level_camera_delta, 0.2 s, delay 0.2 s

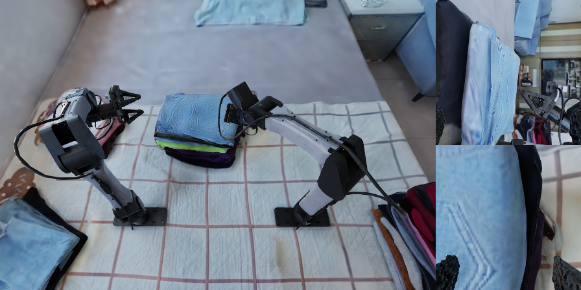R 61 666 484, -16 81 56, 96 26 -10, 73. L -326 638 529, 88 21 42, 23 -97 0, 94. Camera 848, -2 88 48, 100 2 0

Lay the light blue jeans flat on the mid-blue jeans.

R504504499503501501499
